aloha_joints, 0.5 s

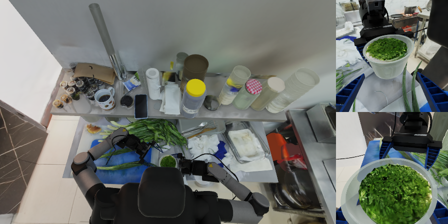R joints 1 -69 28 -127 54 -36 0, 221 -49 115, 12 94 -31, 99 -12 -1, 98. L joints -51 56 -59 -87 -36 -73 13, 257 21 129, -47 -84 -28, -87 49 0, 101. Camera 43 -39 1222, 45 0 -89, 2 -100 1
[-0.894, 0.970, -1.024, -1.511, -0.625, -1.267, 0.233, 0.99, 0.022, -1.211, 0.494, -2.221, 0.936, -0.620, 0.000, 0.96]

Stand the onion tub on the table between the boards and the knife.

[-0.863, 1.087, -1.002, -1.676, -0.609, -1.141, 0.165, 1.00, -0.036, -1.135, 0.524, -2.086, 0.930, -0.703, -0.051, 0.56]
